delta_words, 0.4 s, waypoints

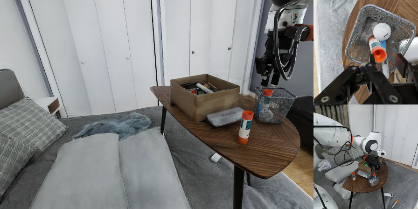R 382 195 551, -1 100 -2, -97 -1 -25, 39. Camera 335, -3 42 91, 100 6 0

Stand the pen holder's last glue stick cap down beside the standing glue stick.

R right 6 down 40 near 1 tipaway 1 cw 1 tipright 1 open 1
